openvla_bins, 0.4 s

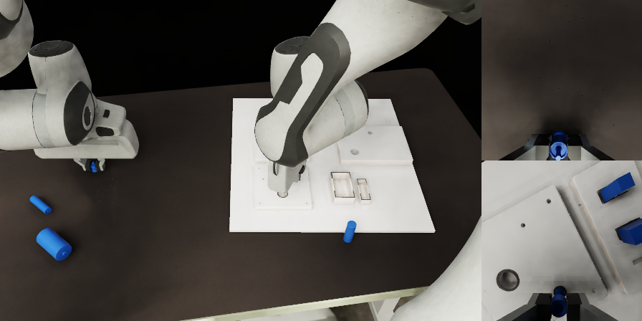R 114 22 903, 9 72 69, 46 -65 61, 11. L -306 9 943, 1 68 73, 100 0 -1, 12. Camera 716, 0 -68 -73

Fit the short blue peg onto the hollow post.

130 131 130 134 121 134 0 130 113 111 128 128 128 0
